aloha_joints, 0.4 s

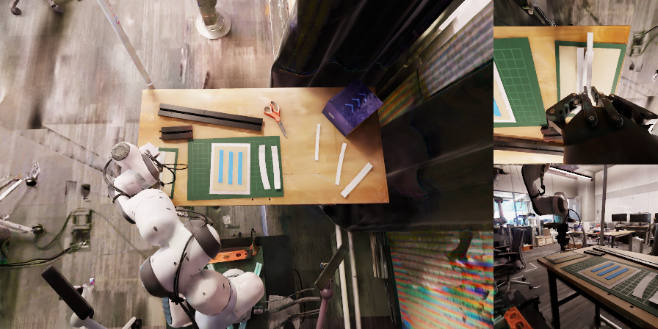R joints 34 23 2 -112 -2 135 39, 506 358 60, 0 3 -100, 4 100 3, 10. Camera 225 -60 1308, 24 -1 -97, -3 -100 0
[0.585, 0.401, 0.031, -1.953, -0.041, 2.357, 0.685, 0.11]

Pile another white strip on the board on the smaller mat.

[0.620, 0.486, 0.016, -1.846, -0.062, 2.304, 0.754, 0.00]
